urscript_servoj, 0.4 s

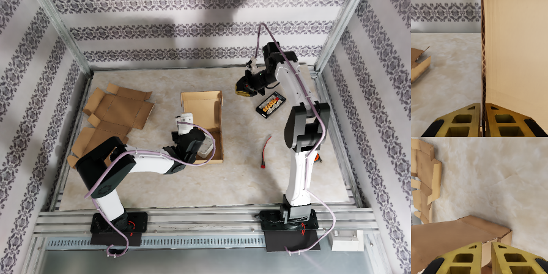R joints 5 124 117 -67 -41 13, 454 -142 180, 13 67 -73, 3 -74 -68, 6. L joints -50 102 44 27 -54 -24, 352 66 123, 95 9 -29, 9 -100 -2, 1. Camera -169 -28 936, 49 2 -87, -1 -100 -2
servoj([0.0896, 2.1606, 2.0381, -1.1736, -0.7126, 0.2256]) # right
rq_move(239) # right
servoj([-0.8721, 1.7727, 0.7695, 0.4756, -0.9453, -0.4223]) # left
rq_move(251) # left

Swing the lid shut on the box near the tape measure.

servoj([0.0674, 2.4293, 2.3228, -1.5043, -1.0043, 0.0372]) # right
rq_move(255) # right
servoj([-0.8908, 1.7816, 0.7245, 0.6001, -0.9669, -0.3543]) # left
rq_move(166) # left
